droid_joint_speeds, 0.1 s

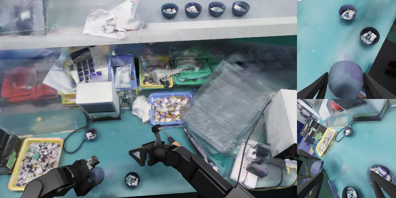R joints -14 14 41 -75 -60 12 31, 398 34 136, 36 81 -46, 49 -58 -65, 81. L joints -1 -31 -15 90 21 -47 -43, 321 197 113, 28 -50 -82, -86 -51 1, 58. Camera 111 13 940, 54 -4 -84, -7 -100 0

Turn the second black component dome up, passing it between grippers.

[-0.04, 0.12, 0.31, -0.15, 0.91, -0.24, -0.22, 0.08, 0.22, 0.08, -0.31, -0.04, 0.12, 0.24, -1.36, 0.53]
